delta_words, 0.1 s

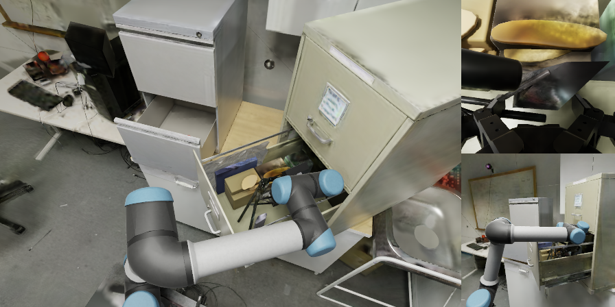R 208 873 487, -28 88 38, 88 7 47, 85. Camera 1102, 0 79 61, 100 -1 0

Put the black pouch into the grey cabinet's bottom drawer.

R left 5 down 13 away 4 tipaway 0 open 1
